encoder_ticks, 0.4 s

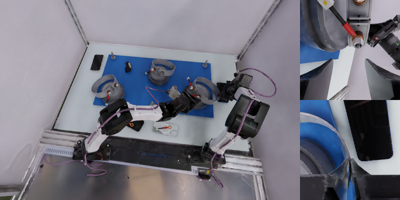R joints -28 99 57 -17 -18 5, 362 -429 56, 59 4 -81, -35 -89 -30, 5. L joints -67 128 87 13 -20 -90, 273 -253 113, 65 -62 -43, 18 -42 89, 58. Camera -149 -25 937, 47 3 -88, 3 -100 -1
1730,3173,2701,1859,1847,2105,5,1286,3502,3035,2192,1822,1022,58

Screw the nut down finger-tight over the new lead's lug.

1730,3173,2701,1859,1847,2105,0,1301,3513,3019,2252,1818,780,58
